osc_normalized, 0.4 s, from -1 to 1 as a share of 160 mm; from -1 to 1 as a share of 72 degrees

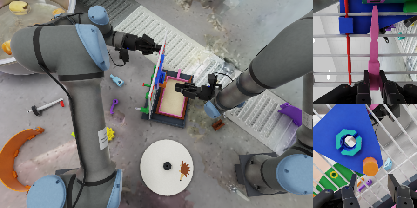R 425 -75 139, 30 96 -1, 73 -23 -64, 47. L 589 0 229, -30 -95 0, 0 0 -100, 16. Camera 43 84 973, 34 -6 -94, -8 -100 3

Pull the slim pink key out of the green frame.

[0.000, 0.000, 0.000, 0.000, 0.000, 0.000, -0.07, 0.104, 0.088, -0.129, 0.030, -0.260, -0.169, 1.00]
